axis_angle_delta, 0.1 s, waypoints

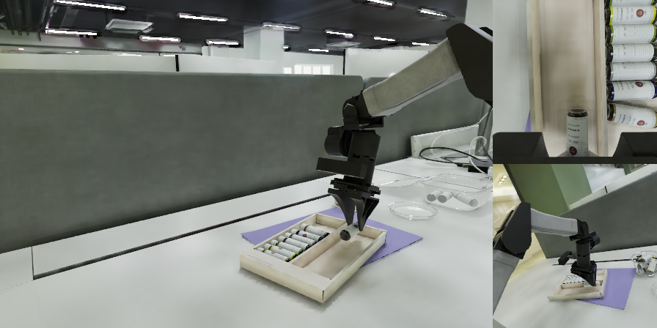R 460 -38 45, -5 32 -95, 98 19 1, 20. Camera 56 535 330, 80 -56 -21, -57 -82 -3

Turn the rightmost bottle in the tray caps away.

position: -0.7 -0.3 -1.7; rotation: 0.18 0.97 0.18 2.2; gripper: 0.8
